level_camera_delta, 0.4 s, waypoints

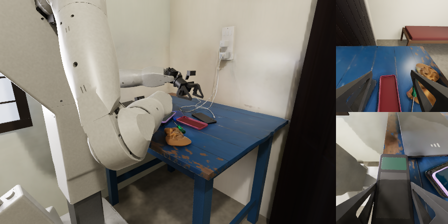R -136 363 914, -52 66 54, 72 1 69, 75. L 144 250 997, 59 42 -69, -75 -3 -66, 89. Camera 411, 0 31 95, 100 0 0

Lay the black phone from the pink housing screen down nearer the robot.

R500533510497499495459 L534576479536491533501
